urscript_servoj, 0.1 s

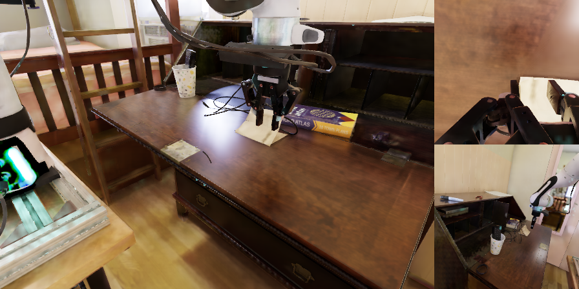R joints -10 21 -31 -124 18 142 -53, 427 -369 57, 0 -1 -100, -2 100 -1, 34. Camera -34 -629 284, 65 59 -48, 67 -75 -2
servoj([-0.1696, 0.3614, -0.5394, -2.1686, 0.3138, 2.4849, -0.9293])
rq_move(153)

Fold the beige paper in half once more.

servoj([-0.1835, 0.4164, -0.5298, -2.1202, 0.3530, 2.4728, -0.8653])
rq_move(151)
